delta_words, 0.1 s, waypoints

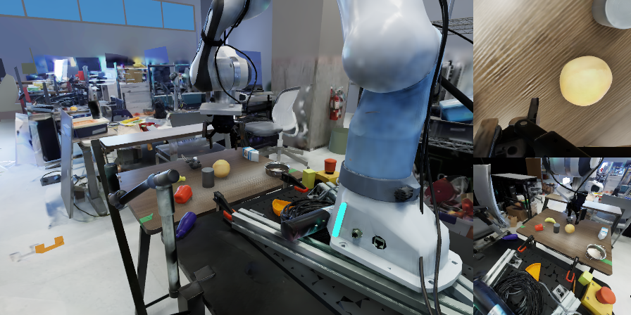R -47 305 939, -1 100 1, -99 -1 12, 88. Camera 416, 0 34 94, 100 0 0

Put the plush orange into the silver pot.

R left 12 down 7 away 7 tipnear 1 cw 2
